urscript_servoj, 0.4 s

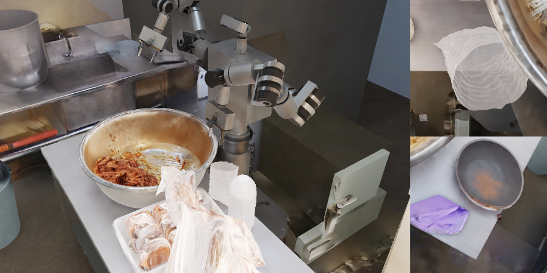R joints 112 42 80 115 -56 57 -21, 251 -512 482, 53 -1 -85, 49 -82 31, 78. L joints -50 82 29 -104 53 -65 104, 288 204 369, 17 2 -99, 0 -100 -2, 78. Camera 1127 1361 1354, -46 -68 -56, -83 56 0
servoj([1.9624, 0.7326, 1.4015, 2.0035, -0.9780, 1.0008, -0.3671]) # right
rq_move(1) # right
servoj([-0.8713, 1.4265, 0.5133, -1.8116, 0.9175, -1.1328, 1.8232]) # left
rq_move(1) # left

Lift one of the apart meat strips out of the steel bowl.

servoj([1.7852, 0.7542, 1.4858, 2.0281, -0.9333, 0.9082, -0.3852]) # right
rq_move(95) # right
